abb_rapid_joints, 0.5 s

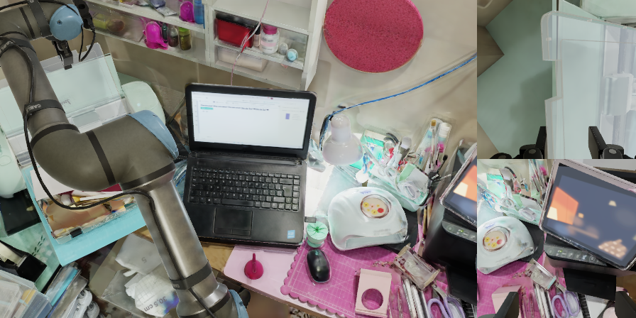R joints -73 -55 -112 -77 84 16, 377 -339 422, 47 0 -88, -2 -100 -1, 87. L joints -45 -137 -31 -89 93 90, 686 794 320, 13 17 -98, -69 -69 -21, 41. Camera -229 50 1174, 62 16 -77, 24 -97 0
T_ROB_R: MoveAbsJ [-73.0,-54.8,-112.3,-77.1,83.6,16.1], vmax, fine, tool0;
T_ROB_R: g_MoveTo 87.4;
T_ROB_L: MoveAbsJ [-44.9,-136.5,-31.4,-89.0,92.9,89.7], vmax, fine, tool0;
T_ROB_L: g_MoveTo 41.0;

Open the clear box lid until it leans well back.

T_ROB_L: MoveAbsJ [-44.8,-140.3,-26.1,-90.6,92.8,89.8], vmax, fine, tool0;
T_ROB_L: g_MoveTo 41.6;
